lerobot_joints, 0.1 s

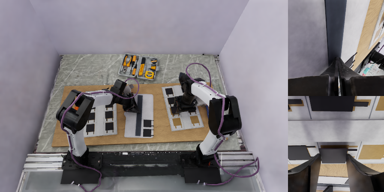R joints 12 99 64 -55 0 95, 286 -211 43, 0 0 -100, -99 -13 0, 43. L joints -28 109 58 -9 36 -43, 280 17 33, 8 -71 -70, 4 -70 71, 0. Camera -164 10 964, 50 -2 -86, -1 -100 2
{"right_j1.pos": 12.1, "right_j2.pos": 99.4, "right_j3.pos": 63.7, "right_j4.pos": -55.0, "right_j5.pos": 0.4, "right_j6.pos": 94.7, "right_grip.pos": 49, "left_j1.pos": -28.3, "left_j2.pos": 109.0, "left_j3.pos": 57.9, "left_j4.pos": -9.1, "left_j5.pos": 35.6, "left_j6.pos": -42.6, "left_grip.pos": 0}

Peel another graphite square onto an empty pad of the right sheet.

{"right_j1.pos": 12.4, "right_j2.pos": 99.4, "right_j3.pos": 62.0, "right_j4.pos": -53.1, "right_j5.pos": 0.5, "right_j6.pos": 94.4, "right_grip.pos": 38, "left_j1.pos": -28.2, "left_j2.pos": 109.6, "left_j3.pos": 57.7, "left_j4.pos": -9.9, "left_j5.pos": 34.6, "left_j6.pos": -43.2, "left_grip.pos": 0}
